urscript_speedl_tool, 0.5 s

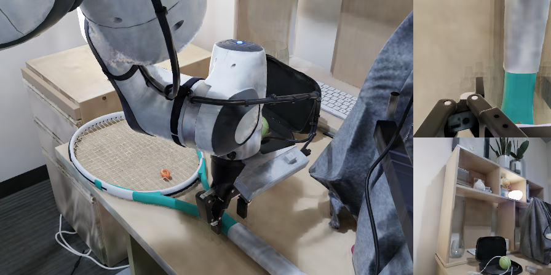R 43 583 597, -1 100 -1, -76 -1 -65, 61. Camera 604, 0 55 83, 100 0 0

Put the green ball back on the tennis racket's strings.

speedl(in_tool([-0.051, -0.057, -0.146, 0.07, -0.14, 0.33]), a=5)
rq_move(49)
